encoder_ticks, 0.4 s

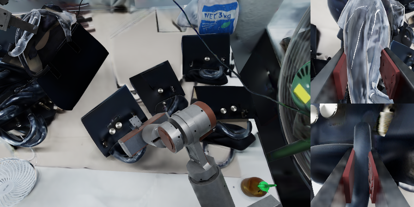R joints 135 -103 -112 -83 17 100 -4, 487 14 128, 32 37 -87, 63 -77 -9, 11. L joints -155 -83 112 -81 -44 105 -3, 695 291 404, 38 -41 -83, -58 -81 13, 26. Camera 292 -86 730, 45 6 -89, 3 -100 -5
3579,871,774,1105,2247,3190,2002,11,282,1102,3322,1130,1544,3244,2014,26

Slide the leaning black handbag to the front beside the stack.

3496,804,698,1079,2198,3136,2193,0,285,1101,3323,1123,1545,3244,2012,0
